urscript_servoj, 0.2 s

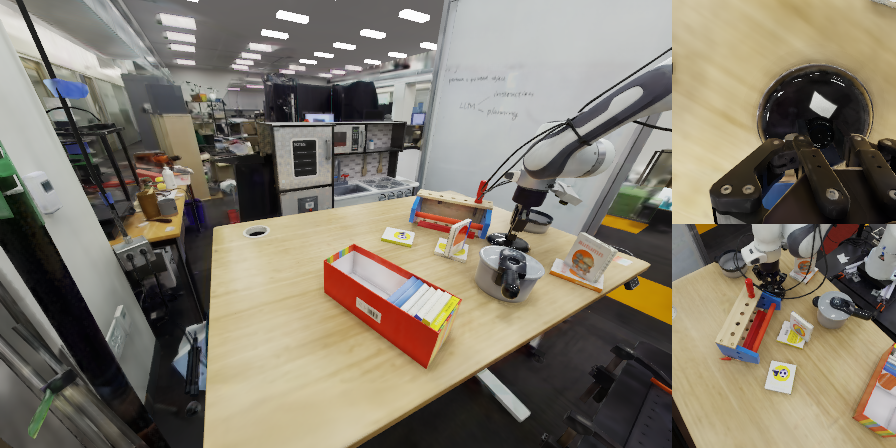R joints -13 15 -9 -126 4 142 -53, 520 -206 39, 0 -1 -100, -45 89 -1, 30. Camera 241 647 406, 77 -46 -45, -50 -86 2
servoj([-0.2200, 0.2677, -0.1539, -2.1931, 0.0698, 2.4781, -0.9179])
rq_move(170)

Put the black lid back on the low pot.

servoj([-0.2198, 0.2416, -0.1555, -2.1859, 0.0642, 2.4351, -0.9140])
rq_move(254)
